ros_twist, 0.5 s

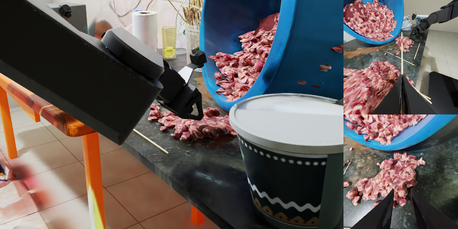R 559 -123 67, 70 5 -71, 1 -100 -6, 35. L 466 285 136, 39 -85 -35, -91 -42 0, 3. Camera 69 -748 389, 52 76 -38, 82 -57 0

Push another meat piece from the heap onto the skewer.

right_twist: {linear: {x: 0.002, y: 0.000, z: -0.015}, angular: {x: -0.10, y: -0.03, z: -0.03}}
right_gripper: {position: 0.036}
left_twist: {linear: {x: 0.000, y: 0.000, z: 0.000}, angular: {x: 0.00, y: 0.00, z: 0.00}}
left_gripper: {position: 0.000}
